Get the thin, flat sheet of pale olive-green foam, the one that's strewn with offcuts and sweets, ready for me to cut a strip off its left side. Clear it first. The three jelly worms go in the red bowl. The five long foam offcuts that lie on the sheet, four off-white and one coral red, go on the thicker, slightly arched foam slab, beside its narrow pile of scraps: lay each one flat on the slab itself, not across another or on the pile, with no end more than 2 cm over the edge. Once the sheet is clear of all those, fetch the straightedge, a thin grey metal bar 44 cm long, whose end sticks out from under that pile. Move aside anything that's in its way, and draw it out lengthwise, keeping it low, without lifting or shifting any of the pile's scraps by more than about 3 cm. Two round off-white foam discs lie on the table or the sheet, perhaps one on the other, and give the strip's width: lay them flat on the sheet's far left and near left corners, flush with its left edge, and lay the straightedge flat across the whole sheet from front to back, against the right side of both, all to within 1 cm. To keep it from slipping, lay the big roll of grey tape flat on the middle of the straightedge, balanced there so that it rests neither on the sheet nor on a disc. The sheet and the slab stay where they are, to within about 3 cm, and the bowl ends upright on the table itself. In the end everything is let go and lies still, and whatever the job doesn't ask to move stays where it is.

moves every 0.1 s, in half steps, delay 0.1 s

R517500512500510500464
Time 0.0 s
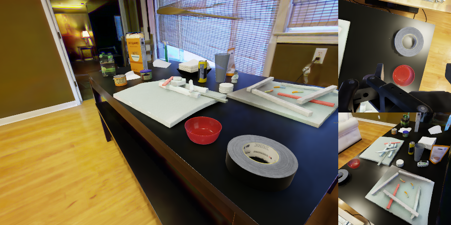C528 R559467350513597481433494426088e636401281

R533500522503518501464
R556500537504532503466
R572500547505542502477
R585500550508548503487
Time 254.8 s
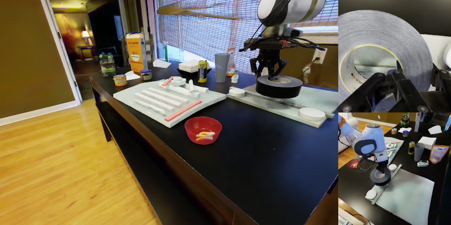C528 R599561423501600502439499580038e612415338

R527534573495508503490
R520532559495506503490
R511540544495502503490
R502542530493500504490
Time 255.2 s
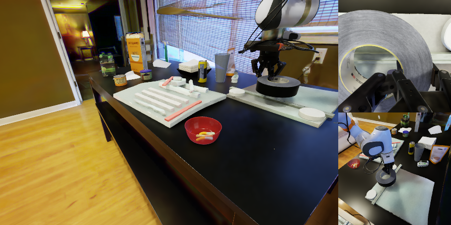C528 R604564431502600502444499583038e612420344

R497542521493498504490
R496538520496498504490
R496534520496498504490
R496530520497498504490
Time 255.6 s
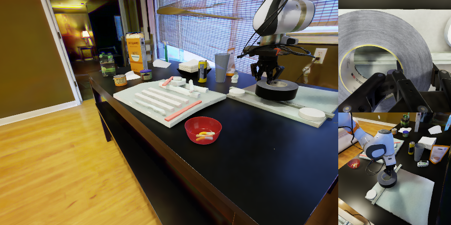C528 R605569433502600501445501584038e611423348

R496530520
R496530520
R496528520498496505490
R496522520500496504490
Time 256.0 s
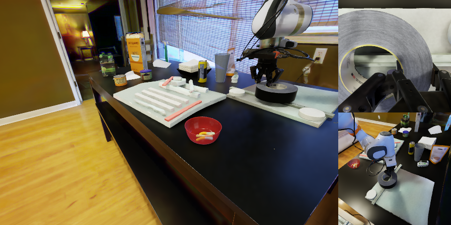C528 R606572433502600500445502584038e611425349

R495518521501496506490
R494514519501498506490
R494512519501498506490
R493510517500498504490
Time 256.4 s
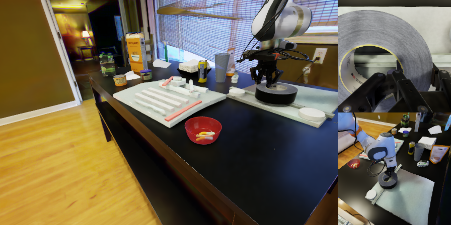C528 R606573433502600499445502584038e611426350

R491510518500496504490
R492510515
R496510511
R498506505
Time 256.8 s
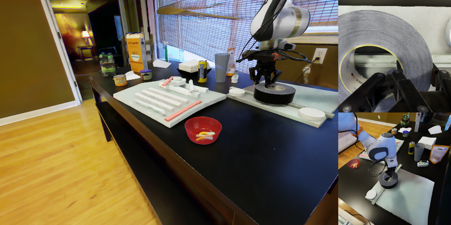C528 R605574435501600500444501583038e611427351

hold
hold
R500500496
R500500496
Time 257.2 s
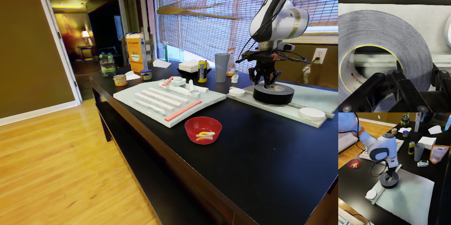C528 R605574436500600500444500583038e611428352

R500500496498500501524
R500500496498500501524
R500500496498500501524
R499500494498500501517
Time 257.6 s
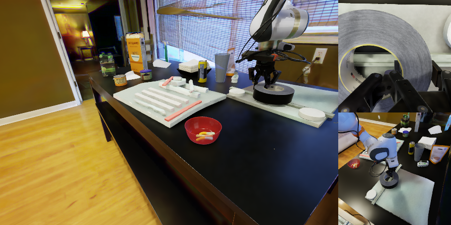C528 R605574436500600500444500583049e611428352

R500502491498500501508
R500502491
R503502492
R501500493
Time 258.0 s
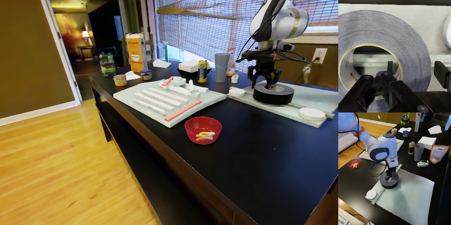C528 R605574436500600500444500583062e611428352

R502500495
R500500496
R500500496
R500500496
R501478497
R502458499
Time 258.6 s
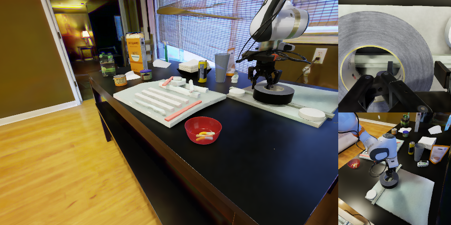C528 R605575435500600499444500583062e611427352

R502414499
R503378496
R504360496
R507358492
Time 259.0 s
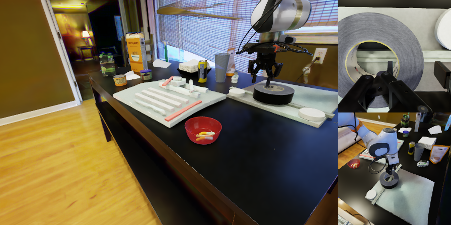C528 R604565437498600499444499583062e613423348

R507400488
R509446487501502493500
R509482487501502493500
R509502491500502491500
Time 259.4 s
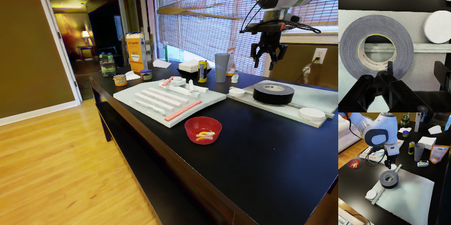C528 R604549436497600500443498582062e615415340

R509504496500504491500
R510500502501504493500
R506498504502504495500
R504498504
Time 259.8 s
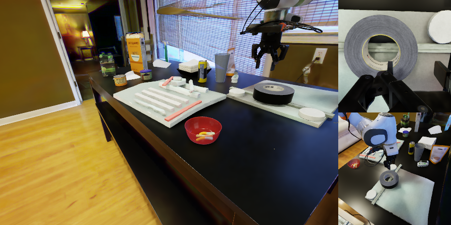C528 R605549435499600499443500582062e614415339

R502500504
hold
hold
hold
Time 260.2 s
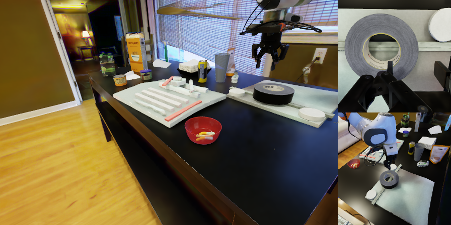C528 R605549435500600499444501583062e614415339

hold
hold
hold
hold
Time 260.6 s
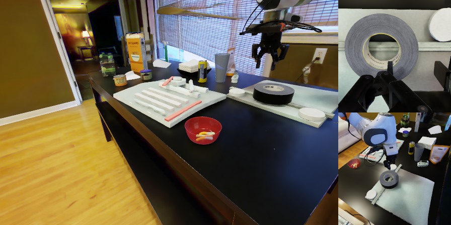C528 R605549435500600499444501583062e614415339

hold
hold
hold
hold
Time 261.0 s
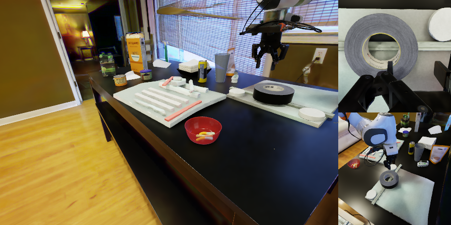C528 R605549435500600500444500583062e614415339

hold
hold
hold
hold
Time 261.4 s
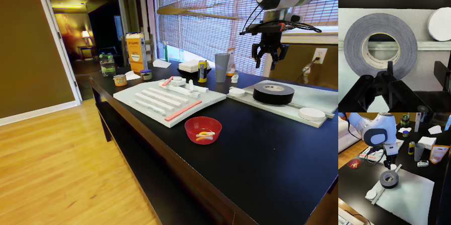C528 R605549435500600500444500583062e614415339

done
